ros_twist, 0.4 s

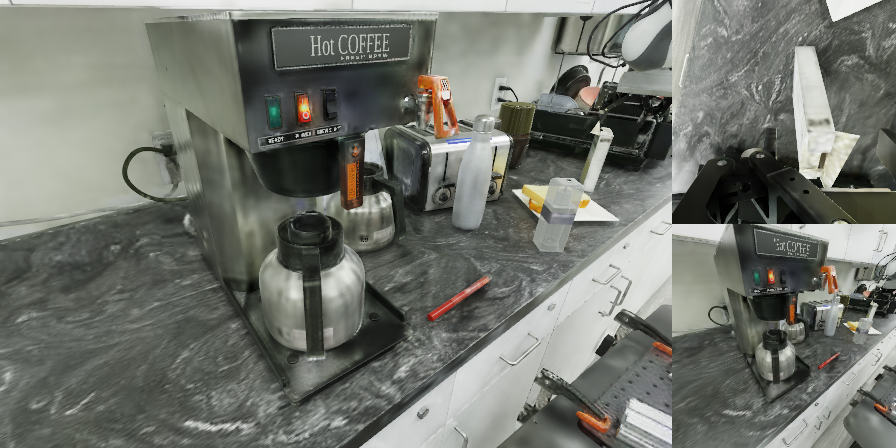R 450 -444 212, 27 -37 -89, 86 52 5, 74. Camera 50 628 428, 75 -45 -48, -52 -86 -2

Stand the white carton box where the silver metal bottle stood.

twist: {linear: {x: 0.001, y: 0.000, z: 0.000}, angular: {x: 0.00, y: 0.00, z: 0.00}}
gripper: {position: 0.074}
